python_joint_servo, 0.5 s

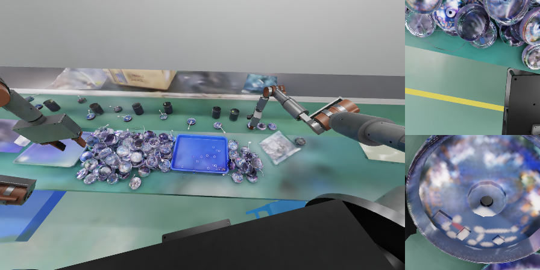R joints -42 55 65 -40 43 81 -56, 748 -505 27, 6 -1 -100, 83 -56 5, 62. L joints -127 -59 109 -115 -56 130 -54, 580 447 280, 1 -3 -100, 0 -100 3, 72. Torso joints 564. Base. Head -11 52. Camera 154 -15 755, 61 -13 -78, -20 -98 0
right.servo_j([-0.740, 0.961, 1.134, -0.699, 0.749, 1.418, -0.982])
right.gripper.move(0.062)
left.servo_j([-2.225, -1.022, 1.902, -2.007, -0.984, 2.276, -0.942])
left.gripper.move(0.072)
torso.move(0.564)
base.move(0.000, 0.000, 0.000)
head.move(-0.201, 0.900)

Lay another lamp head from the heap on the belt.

right.servo_j([-0.742, 0.965, 1.137, -0.691, 0.747, 1.400, -0.986])
right.gripper.move(0.072)
head.move(-0.200, 0.898)
